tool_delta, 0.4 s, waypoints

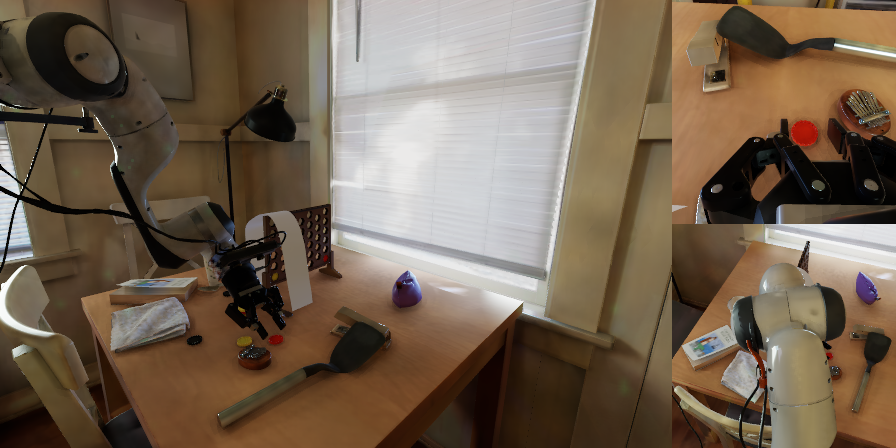R -141 401 673, 62 60 -51, -64 1 -77, 48. Camera 429, 0 23 97, 100 0 0

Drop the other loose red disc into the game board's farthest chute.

R491498513500498500499
